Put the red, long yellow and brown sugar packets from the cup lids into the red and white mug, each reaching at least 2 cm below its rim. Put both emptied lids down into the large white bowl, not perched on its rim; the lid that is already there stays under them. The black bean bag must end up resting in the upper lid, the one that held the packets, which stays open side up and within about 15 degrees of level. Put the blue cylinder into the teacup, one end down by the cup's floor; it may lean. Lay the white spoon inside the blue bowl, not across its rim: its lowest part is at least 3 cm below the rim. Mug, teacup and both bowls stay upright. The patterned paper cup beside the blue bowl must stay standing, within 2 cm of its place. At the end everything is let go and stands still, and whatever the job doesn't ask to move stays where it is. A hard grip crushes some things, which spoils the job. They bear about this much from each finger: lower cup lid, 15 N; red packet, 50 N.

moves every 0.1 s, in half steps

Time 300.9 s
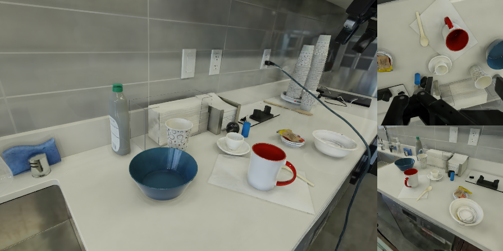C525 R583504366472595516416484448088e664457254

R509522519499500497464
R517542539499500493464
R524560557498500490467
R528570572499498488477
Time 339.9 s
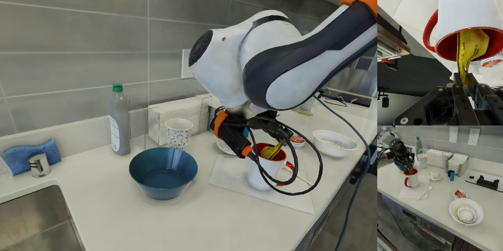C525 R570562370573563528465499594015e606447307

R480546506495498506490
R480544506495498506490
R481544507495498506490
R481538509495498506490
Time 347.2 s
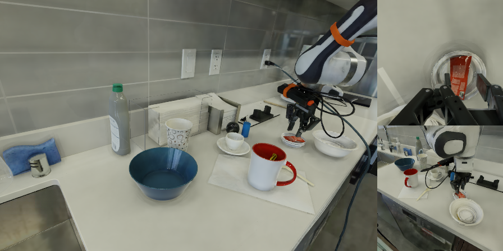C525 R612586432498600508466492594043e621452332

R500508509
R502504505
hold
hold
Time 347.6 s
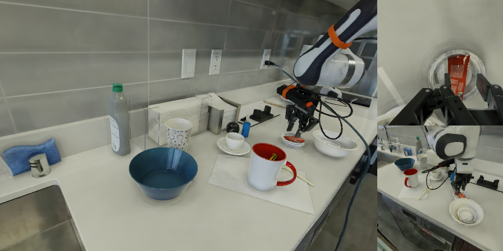C525 R612587434498600508467492594043e620453333

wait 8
R500510496
R502518495
R503522493
R505526494
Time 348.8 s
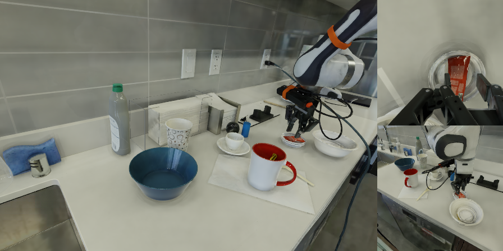C525 R612588433498600508467492594043e620453333

R504530495
R503528497
R503528497
R503526497
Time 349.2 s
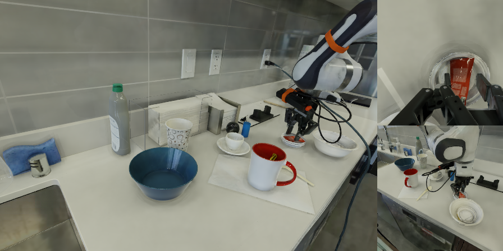C525 R612590433498600508467492594043e620454334

R503522499
R503520499
R503514499
R503512499
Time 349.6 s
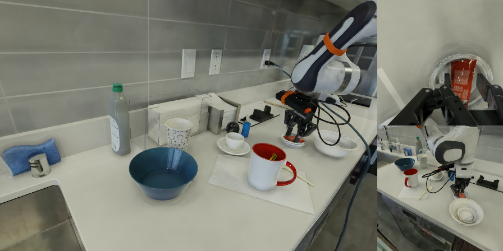C525 R612592433498600508467492594043e619455335

R503508499
R503508499
R503508499
R503508499
R502506496
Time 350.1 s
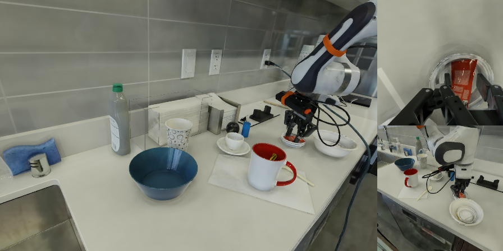C525 R612593433498600508467492594043e619455336

R501504498
hold
hold
hold
hold
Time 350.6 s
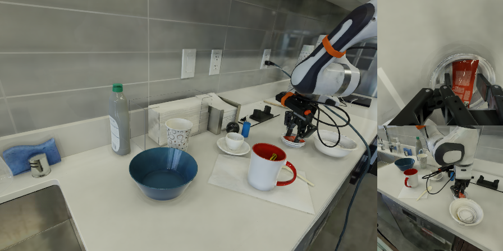C525 R612594433498600508467492594043e619455336

R500498500500498500460
R500498500500498500460
R500498500500500500460
R500498500500500500469
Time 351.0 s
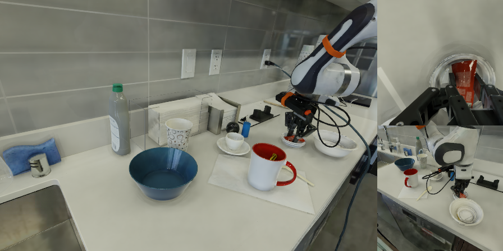C525 R612594433498600508466492594030e619455336

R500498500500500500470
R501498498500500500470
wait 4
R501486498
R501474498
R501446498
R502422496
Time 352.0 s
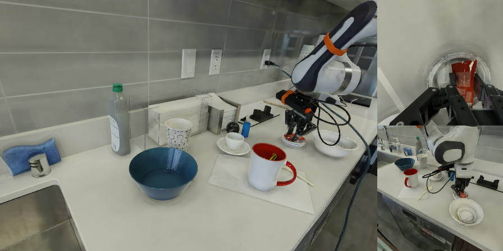C525 R612592434498600509466490594030e620455335

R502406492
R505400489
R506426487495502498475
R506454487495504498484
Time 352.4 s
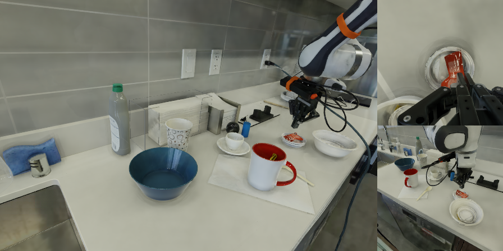C525 R612579435495599511465488593003e623450328

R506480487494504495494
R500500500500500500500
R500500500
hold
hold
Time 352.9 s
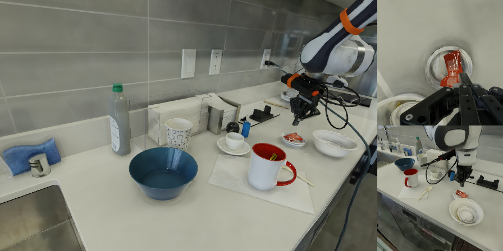C525 R612577434495599511465488593000e624449327

R502504501504488502540
R503510503505476502540
R505516502510468502537
R507520503510464502528
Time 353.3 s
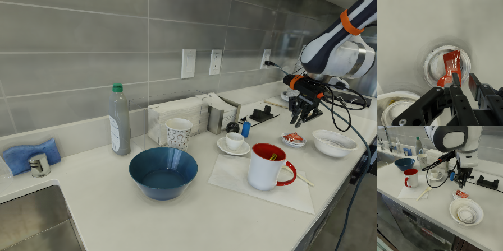C525 R612578435492599513455485588025e624449327

R506528501508472502519
R504532502504480500510
R501534503503488499500
R500532504502492501500
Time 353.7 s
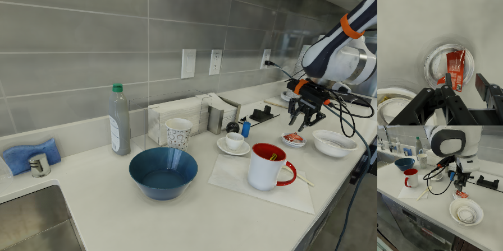C525 R613581434490598515446482582040e624450328

R499532506
R499530506
R501530507501496498500
R499526506
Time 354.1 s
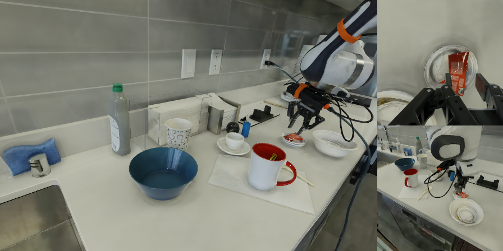C525 R613584434490598515445481581040e624451330

R499520506
R498514505
R499510506
R499508506
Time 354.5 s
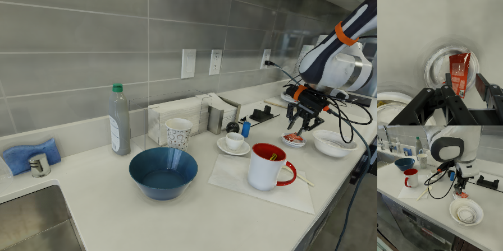C525 R613585435490598515444482581040e623451331

R499508506
R500506504
R500504504
R498500505
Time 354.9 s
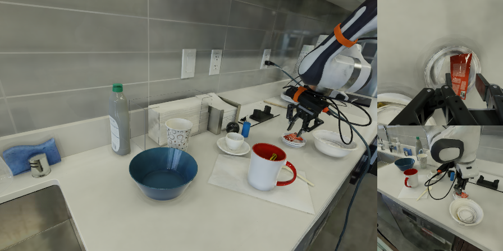C525 R613586435490598515444482581040e623452332

R498498505
R498498504
hold
hold
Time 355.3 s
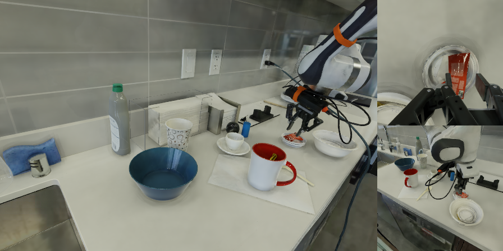C525 R613586435490598516444481581040e623452332

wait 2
R500510500499498502500
R500518500
R500522500500496500500
R500524500
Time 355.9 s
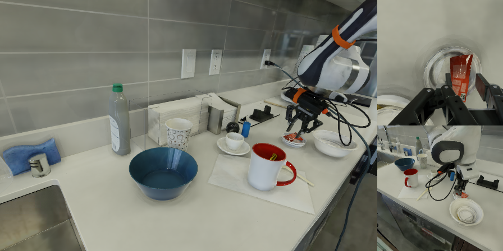C525 R613588435489598515443481580040e623453333

R499522502
R499520502
R501518503
R501516503
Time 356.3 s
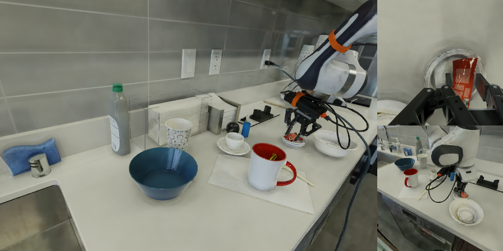C525 R612591435489598515443482580040e622454335

R503512503
R500508504
R500504504
R500502504
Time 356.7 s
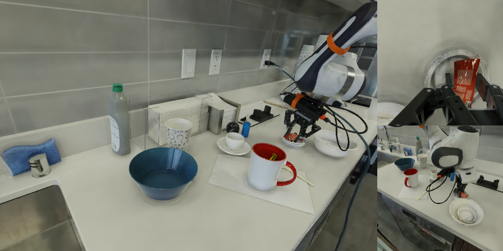C525 R612593435489598515443482580040e622455336

hold
hold
hold
hold
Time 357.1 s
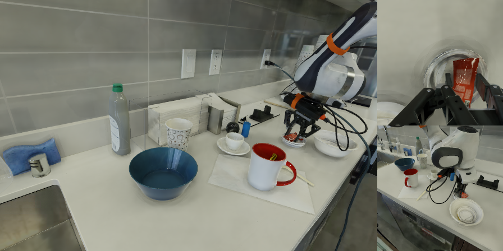C525 R612593435489598515443481580040e622455336

hold
R501500498500500500460
R501500498500500500460
R501500498500500500463
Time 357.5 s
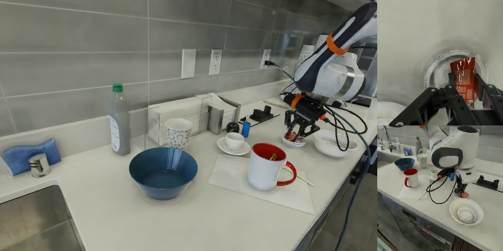C525 R613593435489598516442481580031e622455336

R501500498500500500469
R499500497500500500469
R499500497500500500470
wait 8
R501492498
R501484498
R501466498
R501450498
R501432498
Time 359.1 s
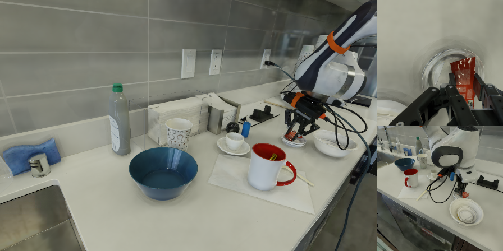C525 R612592436489598516442480579030e622454336

R503420493
R504414486
R503414484494500499490
R504434482492502498490
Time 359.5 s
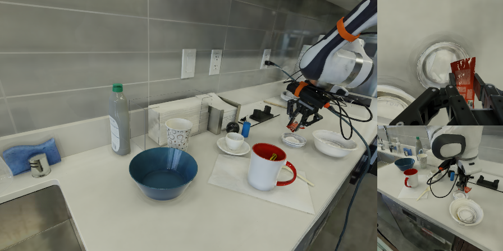C525 R612581437488598518442478578030e624451330

R504458482492502498490
R506476483493502497490
R505488485493502497490
R505492485493502497490
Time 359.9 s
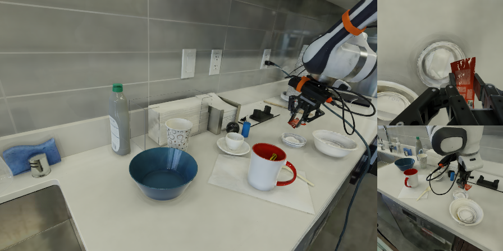C525 R612578437488598518442479578030e625449328

R505492485493502497490
R505490489495502498490
R503488493
R501490498
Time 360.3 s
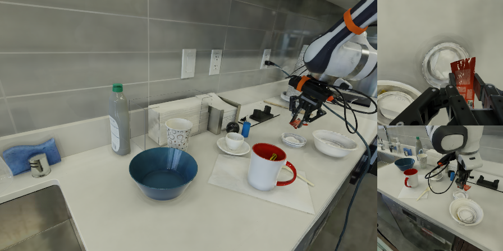C525 R613577435489598515442481579030e625449327

R500494500
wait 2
R499504502
R499504502
R499504502
R499504502
R499504502
R499504502
R499504502
R478478472493490501490
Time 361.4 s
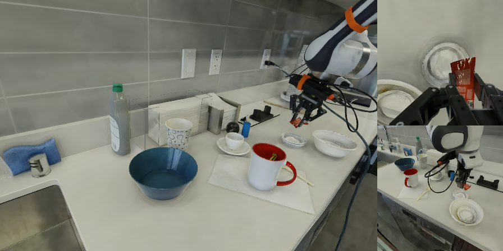C525 R612576435489598515442482579030e625448325

R454454442485482504490
R433428416478474505490
R422404405476470509490
R420394400476468509490
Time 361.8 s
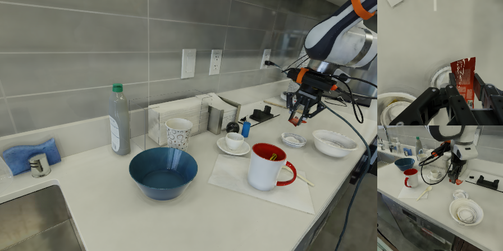C525 R603569424487599501434490574030e626446320

R423394399475468511490
R425400400476466509490
R427404401478466510490
R426408402478464510490
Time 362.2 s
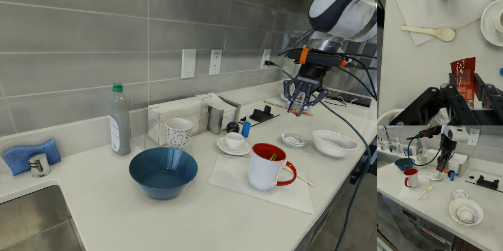C525 R592555408484598485424497565030e629443311

R425408404476464509490
R422408405475464511490
R420408406474466513490
R417408407476466513490
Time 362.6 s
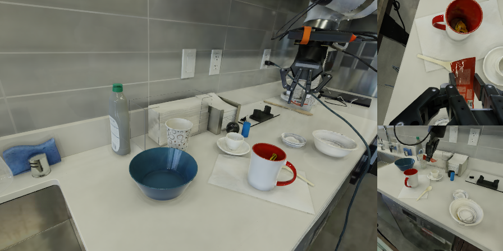C525 R581543393486594469414504551030e630442306

R414408408475466515490
R413406407475466517490
R411406406473468516490
R416422415473468516490
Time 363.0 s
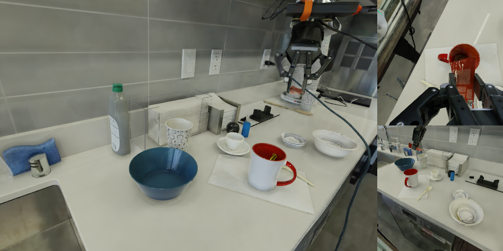C525 R570530378488588455407507536030e629442304

R421436422473468516490
R434456441478472514490
R447504462476474513490
R456544476476474513490
